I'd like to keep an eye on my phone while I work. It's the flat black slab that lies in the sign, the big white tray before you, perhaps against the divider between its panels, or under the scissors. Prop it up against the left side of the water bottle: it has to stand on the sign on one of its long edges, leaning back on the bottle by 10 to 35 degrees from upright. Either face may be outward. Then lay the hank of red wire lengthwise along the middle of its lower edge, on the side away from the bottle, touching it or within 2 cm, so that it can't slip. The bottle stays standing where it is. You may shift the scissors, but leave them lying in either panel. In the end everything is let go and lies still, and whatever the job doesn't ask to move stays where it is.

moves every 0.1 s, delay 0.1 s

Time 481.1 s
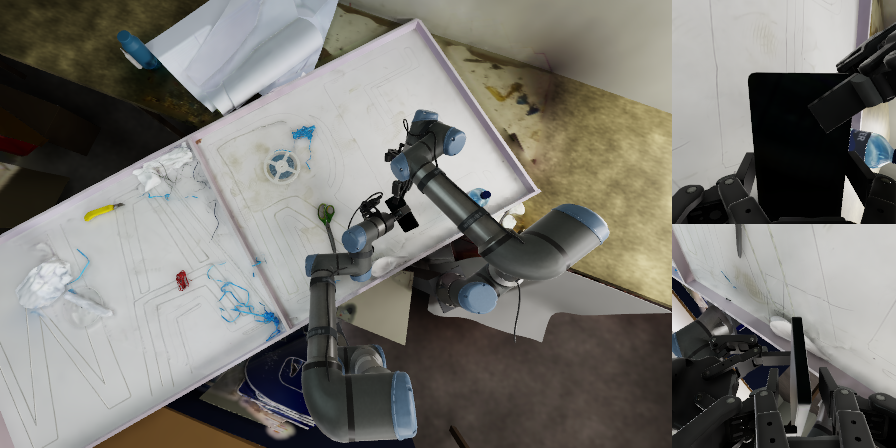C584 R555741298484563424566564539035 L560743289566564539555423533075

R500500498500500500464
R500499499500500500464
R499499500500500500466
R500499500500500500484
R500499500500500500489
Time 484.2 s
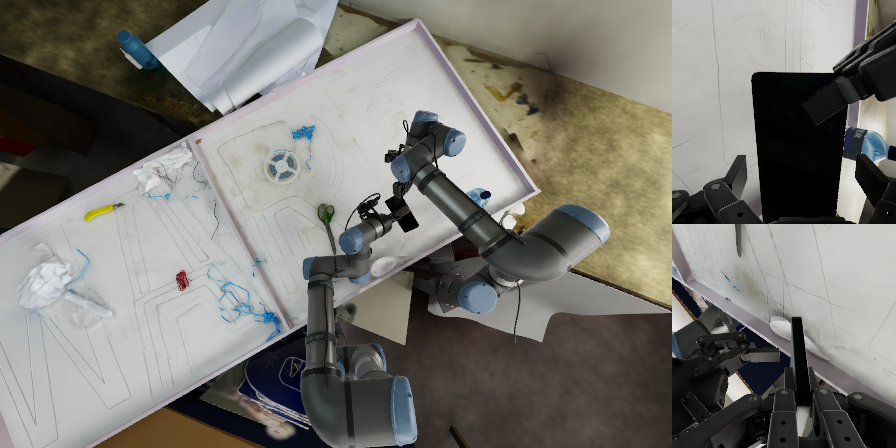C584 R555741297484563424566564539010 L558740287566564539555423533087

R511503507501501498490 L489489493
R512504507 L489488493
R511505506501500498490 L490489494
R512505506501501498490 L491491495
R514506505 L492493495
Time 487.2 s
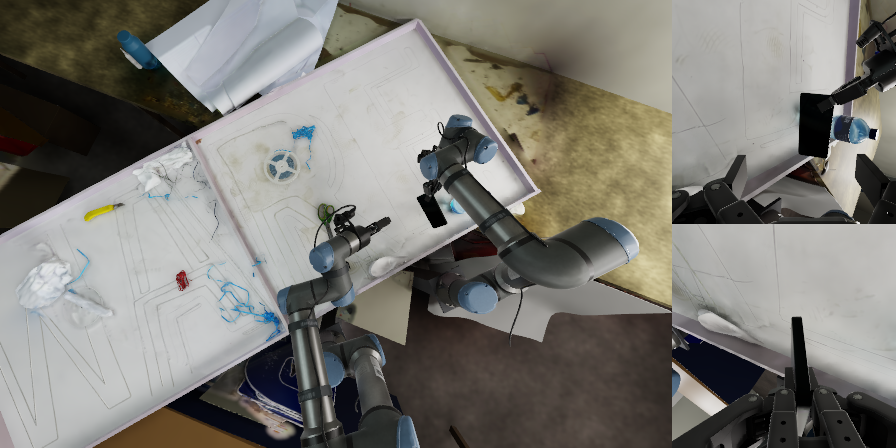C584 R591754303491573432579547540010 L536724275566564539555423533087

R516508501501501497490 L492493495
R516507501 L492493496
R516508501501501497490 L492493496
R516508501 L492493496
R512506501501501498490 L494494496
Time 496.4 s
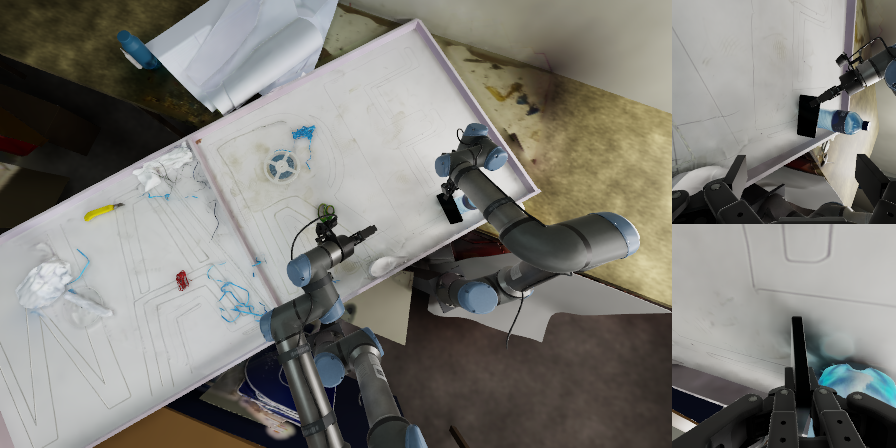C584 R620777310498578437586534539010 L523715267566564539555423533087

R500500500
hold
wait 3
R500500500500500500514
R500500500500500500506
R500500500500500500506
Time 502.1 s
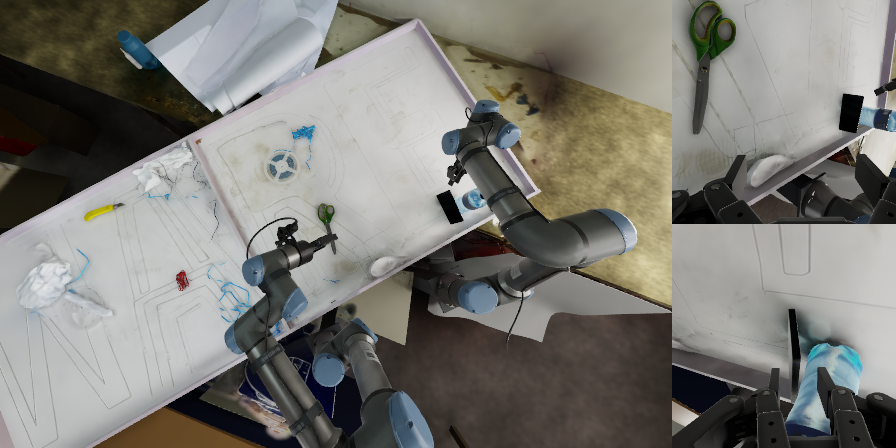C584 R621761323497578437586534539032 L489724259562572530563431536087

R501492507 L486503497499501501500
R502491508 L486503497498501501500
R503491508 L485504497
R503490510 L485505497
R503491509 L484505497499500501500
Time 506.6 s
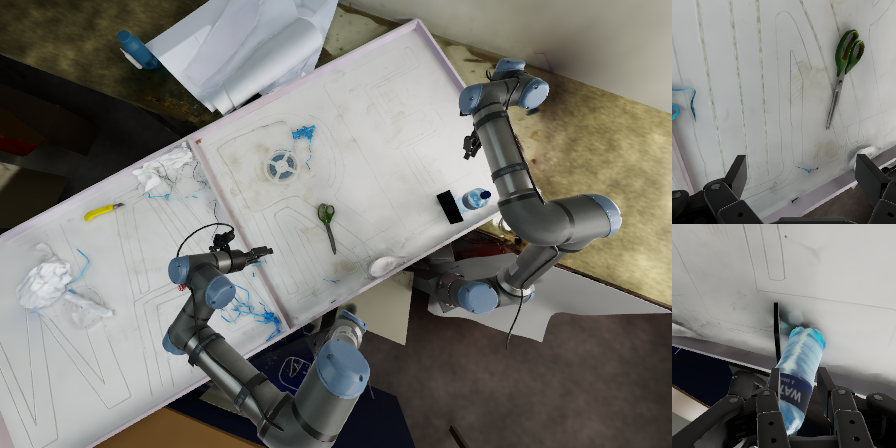C584 R627740343498578437586534539032 L427739245551585512577449539087

L484504497
L484505497499501501500
L484505497
L486504497
L486504497499501501500
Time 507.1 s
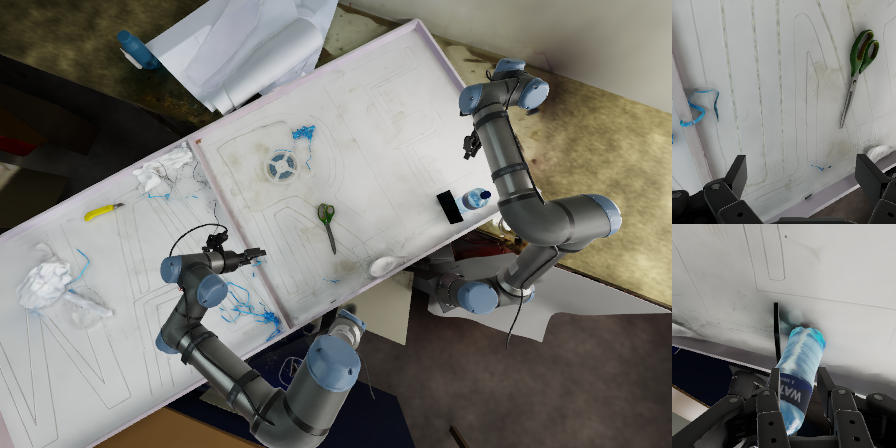C584 R627740343498578437586534539032 L421740244550586510578451538087

L485504497
L484505497498501501500
L484504497
L485504496498501501500
L484504496
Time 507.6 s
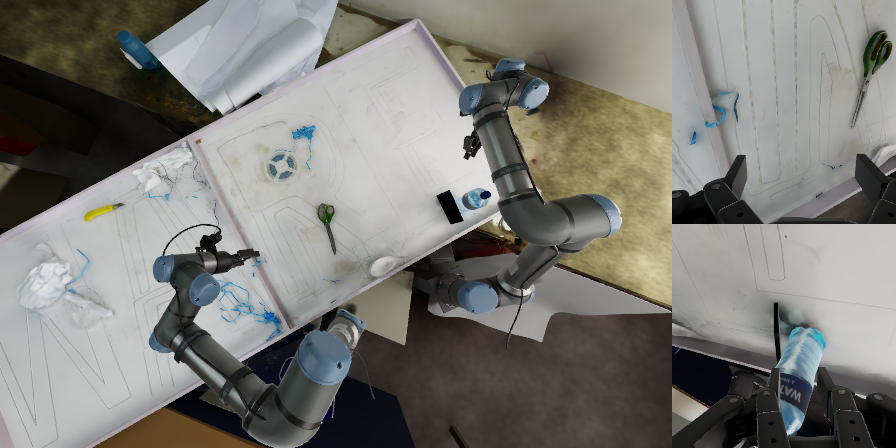C584 R627740343498578437586534539032 L413742242548587507579453538087

L484505496499501502500
L486505497
L486504497499501501500
L485504497498501501500
L484504497
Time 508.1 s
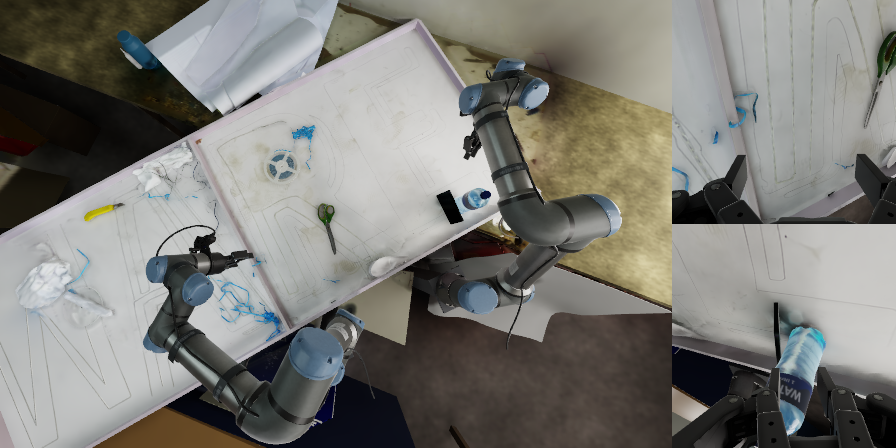C584 R627740343498578437586534539032 L407744241547588506581455538087

L484505497
L484505497499500501500
L484505496
L484505496499501502500
L486504497
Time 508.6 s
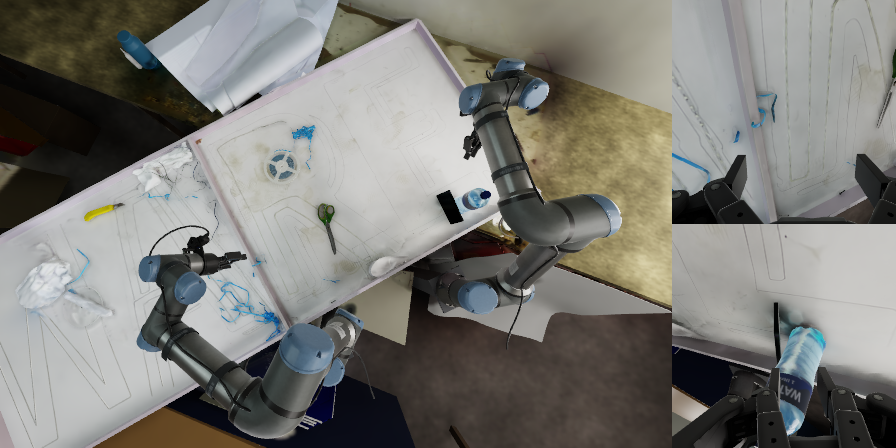C584 R627740343498578437586534539032 L400745239545589504582457539087

L486504497499501501500
L485504497498501501500
L484505496
L485505497
L484505497499501501500
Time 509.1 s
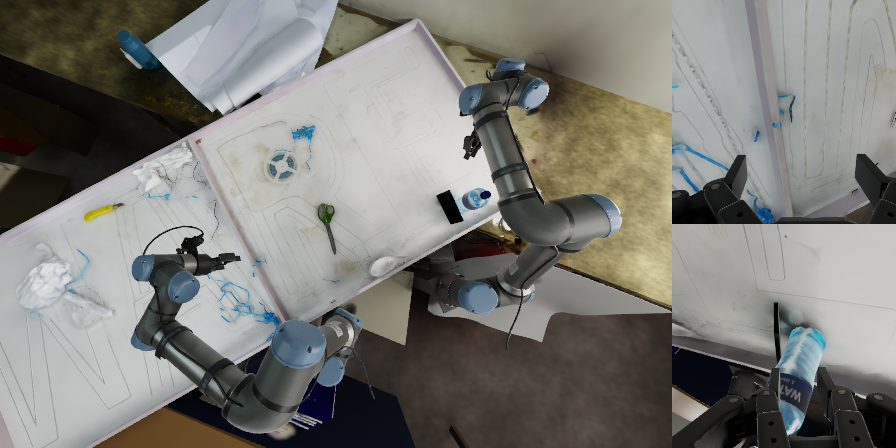C584 R627740343498578437586534539032 L394747238543590501583459538087

L484505497
L484505496498501501500
L486504497
L486504497499501501500
L486504497
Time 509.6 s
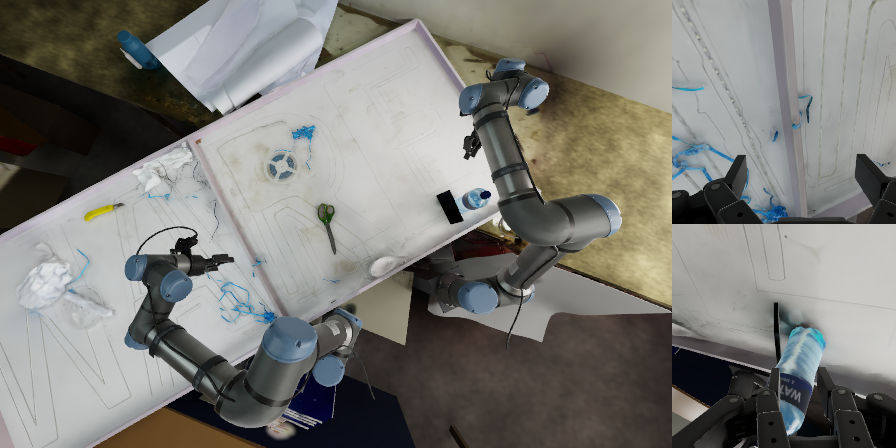C584 R627740343498578437586534539032 L387749236542591499584461538087

L484505496499501502500
L484505496
L484505496498501501500
L484505497
L484505497498501501500
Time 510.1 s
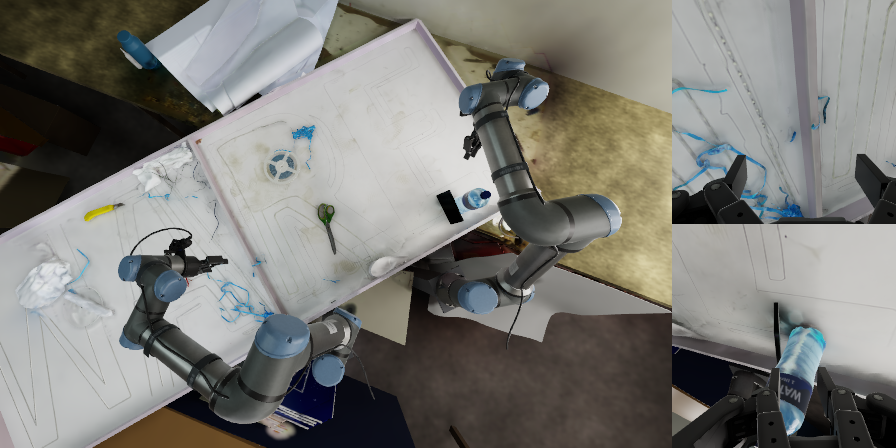C584 R627740343498578437586534539032 L380750235540592497585464538087

L486504497
L486504497
L486504497499501501500
L484505496
L484505496499501502500
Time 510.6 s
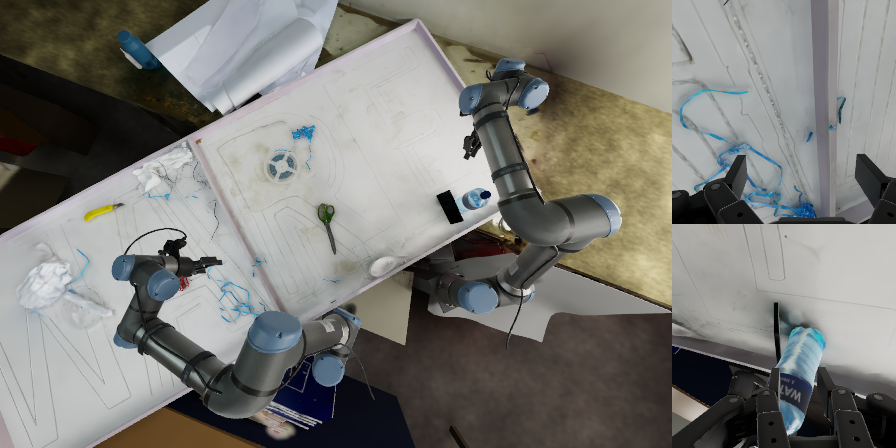C584 R627740343498578437586534539032 L373752233538592495586466537087

L484505497
L485505497499501501500
L484505497498501501500
L486505496
L486505497
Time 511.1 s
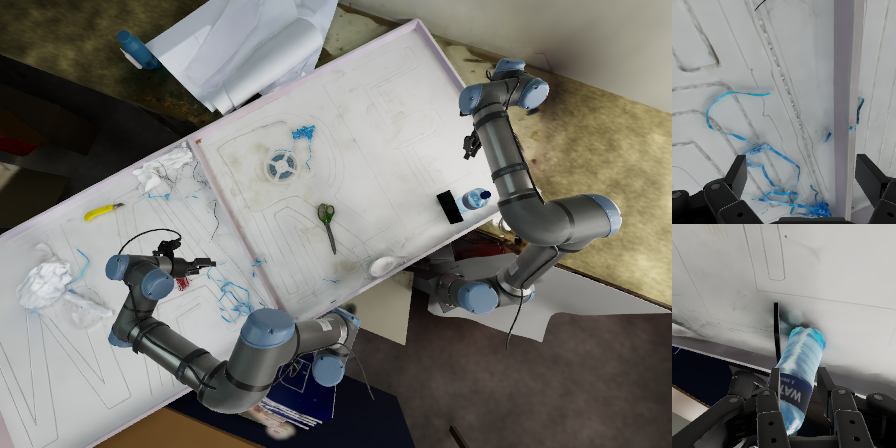C584 R627740343498578437586534539032 L366754232537593493587468537087

L485505497499500501500
L484505497
L484505496498501501500
L484505496
L485505496499501501500
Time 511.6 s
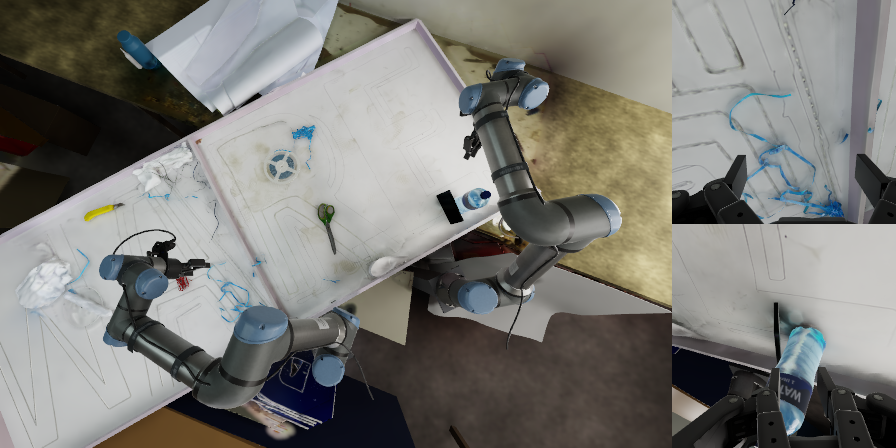C584 R627740343498578437586534539032 L359755230535593491588470537087

L485505496499501501500
L486505497
L486505497499501501500
L486505497499501501500
L484505496
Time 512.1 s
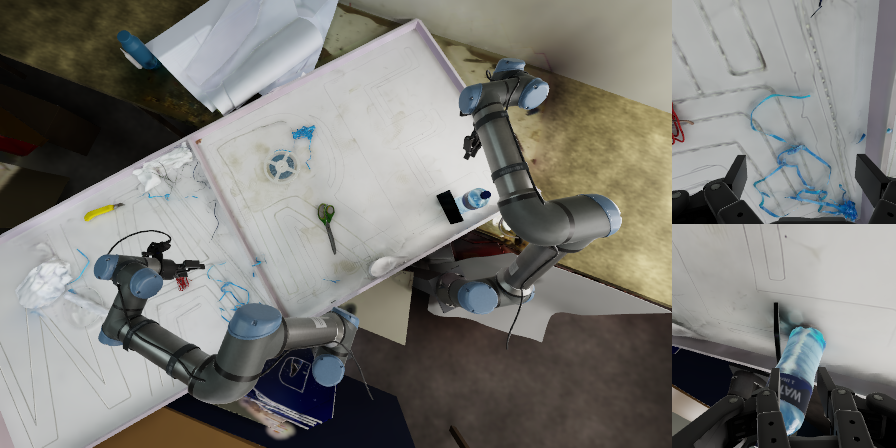C584 R627740343498578437586534539032 L353757229533594489589472536087

L484505497499501501500
L484506496498501501500
L485506496
L484506496499501501500
L487505497499500501500
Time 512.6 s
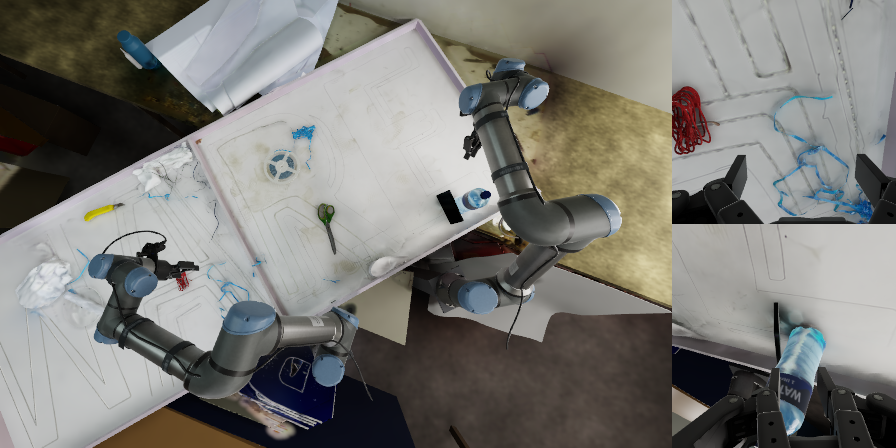C584 R627740343498578437586534539032 L345759227531594487590475535087

L486505497
L486506496499500501500
L485507495499501501500
L485508496
L485507496498501501500
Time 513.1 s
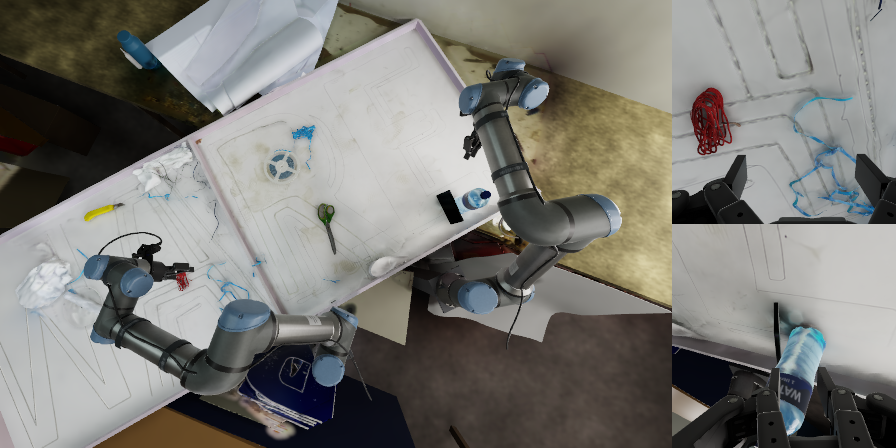C584 R627740343498578437586534539032 L339761225529594485591477535087

L485507496
L486507495498501501500
L487507496
L487507496499501501500
L487508496499501501500
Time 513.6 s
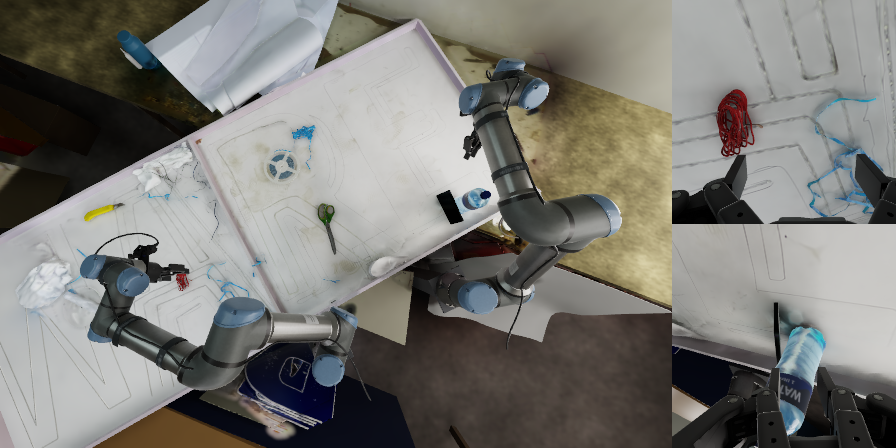C584 R627740343498578437586534539032 L332764223528595483592479534087

L486509495
L486509495499501501500
L487508495
L489508496499501501500
L490508496
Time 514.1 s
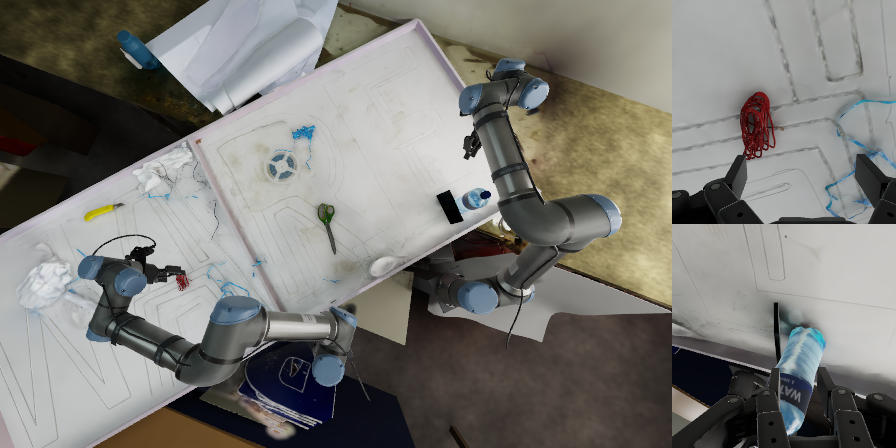C584 R627740343498578437586534539032 L326767221526595481592481533087

L490507497499501501500
L491506497
L493505498499500501500
L494505498499500501487
L494505498499500501487
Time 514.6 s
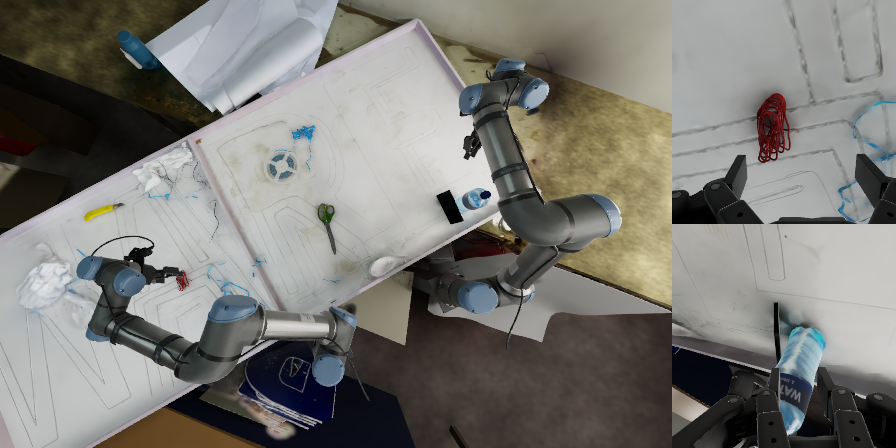C584 R627740343498578437586534539032 L323769220524595480593483533087

L494505498499501500488
L495505498
L496504498
L496504498
L496504498
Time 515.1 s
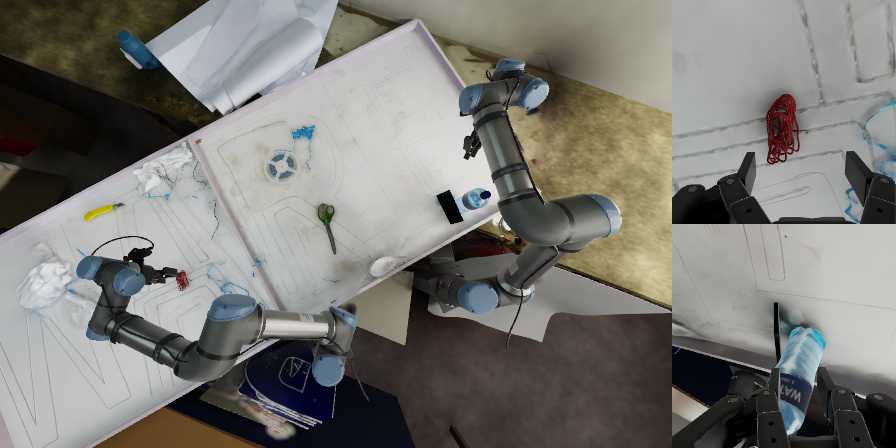C584 R627740343498578437586534539032 L320770219524595479593484533074

L497504498
L498504499500500501500
L497503499
L498503499
L497500499
